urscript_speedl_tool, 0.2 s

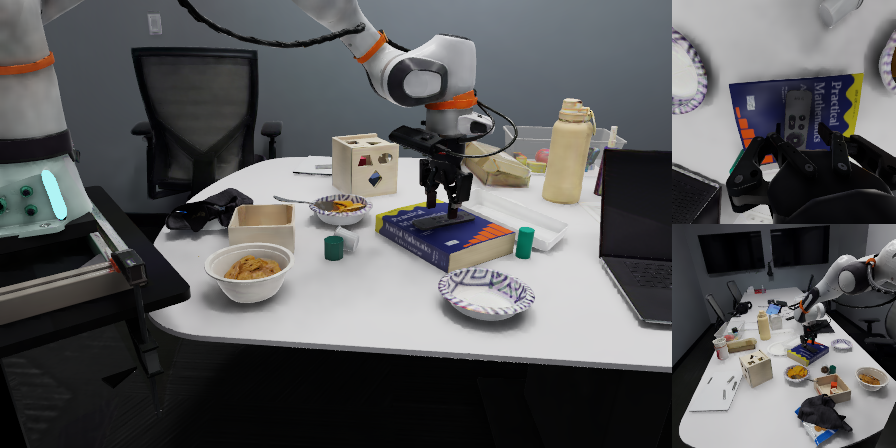R 221 374 984, 0 100 0, -45 0 89, 68. Camera 449, 0 38 93, 100 0 0

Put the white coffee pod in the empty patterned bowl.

speedl(in_tool([0.133, 0.040, -0.014, -0.09, 0.05, -0.48]), a=5)
rq_move(57)
